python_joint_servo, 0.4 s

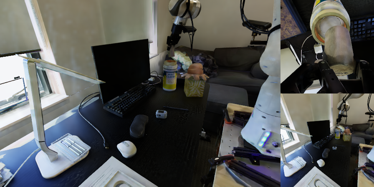R joints -29 14 -10 -104 16 133 -34, 561 -402 325, 30 -4 -95, 21 98 2, 42. Camera 165 633 482, 50 -76 -43, -85 -53 -4
arm.servo_j([-0.510, 0.239, -0.169, -1.818, 0.277, 2.313, -0.599])
arm.gripper.move(0.042)

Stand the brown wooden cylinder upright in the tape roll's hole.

arm.servo_j([-0.510, 0.291, -0.172, -1.797, 0.278, 2.354, -0.599])
arm.gripper.move(0.002)
